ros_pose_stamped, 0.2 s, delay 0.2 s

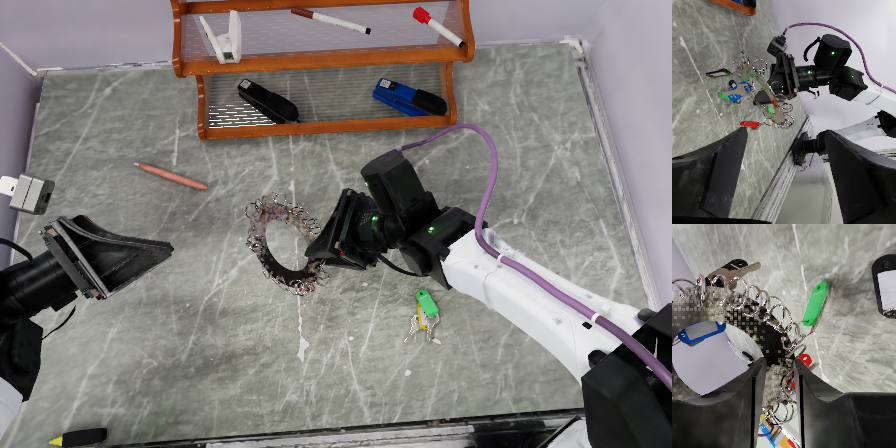R 320 13 91, 23 67 -70, -24 -66 -71, 28. L 302 211 227, 54 -84 -10, -34 -32 88, 77. Camera 147 -5 748, 31 -1 -95, -7 -100 -1
right_pose: {position: {x: 0.3202, y: 0.0126, z: 0.0910}, orientation: {x: -0.909, y: 0.159, z: -0.062, w: 0.380}}
right_gripper: {position: 0.0275}
left_pose: {position: {x: 0.3018, y: 0.2114, z: 0.2274}, orientation: {x: 0.740, y: 0.036, z: 0.337, w: 0.580}}
left_gripper: {position: 0.0766}

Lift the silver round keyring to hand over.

right_pose: {position: {x: 0.3158, y: 0.0174, z: 0.1192}, orientation: {x: -0.819, y: 0.245, z: -0.043, w: 0.516}}
right_gripper: {position: 0.0000}
left_pose: {position: {x: 0.3089, y: 0.1405, z: 0.2520}, orientation: {x: 0.677, y: 0.020, z: 0.274, w: 0.683}}
left_gripper: {position: 0.0755}
